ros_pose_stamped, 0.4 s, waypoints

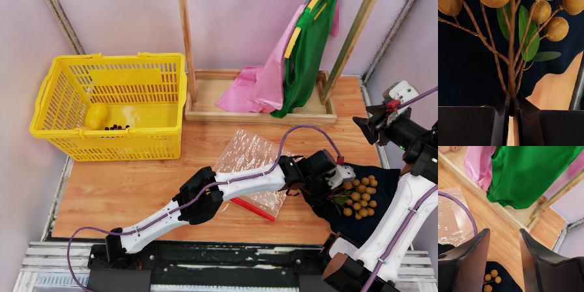R 273 -323 382, 82 53 -21, 57 -75 33, 35. L 176 -302 44, -5 -69 -72, -95 -20 26, 4. Camera -167 0 971, 51 3 -86, 3 -100 -1
right_pose: {position: {x: 0.2726, y: -0.3230, z: 0.3820}, orientation: {x: -0.699, y: -0.344, z: -0.623, w: 0.072}}
right_gripper: {position: 0.0347}
left_pose: {position: {x: 0.1759, y: -0.3018, z: 0.0442}, orientation: {x: 0.748, y: -0.548, z: 0.197, w: 0.318}}
left_gripper: {position: 0.0044}

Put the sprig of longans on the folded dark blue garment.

right_gripper: {position: 0.0357}
left_pose: {position: {x: 0.1662, y: -0.3040, z: 0.0322}, orientation: {x: 0.747, y: -0.554, z: 0.188, w: 0.316}}
left_gripper: {position: 0.0000}
